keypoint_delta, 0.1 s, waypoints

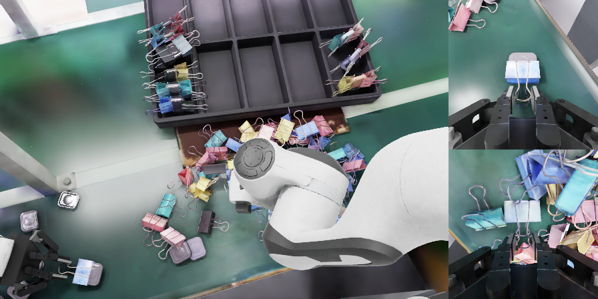R 147 882 215, 31 95 0, 8 -3 100, 23. L -355 891 82, 56 83 -8, -17 2 -99, 22. Camera 936, 0 93 37, 100 0 0

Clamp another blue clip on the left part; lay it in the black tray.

R500469500502499522498501477 L500500501504500520497501476
